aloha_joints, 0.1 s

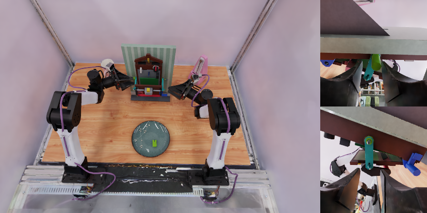R joints 4 120 50 86 -54 87, 419 -116 181, 50 86 14, 30 -2 -95, 39. L joints -5 120 67 53 59 -90, 463 100 194, 44 -90 -1, 1 -1 100, 38. Camera -120 -49 917, 50 -1 -86, 1 -100 2
[-0.086, 2.093, 1.172, 0.916, 1.028, -1.568, 0.44, 0.074, 2.092, 0.879, 1.492, -0.951, 1.526, 0.45]

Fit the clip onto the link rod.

[-0.043, 2.057, 1.131, 0.938, 1.067, -1.569, 0.44, 0.119, 1.935, 0.739, 1.384, -0.880, 1.344, 0.47]
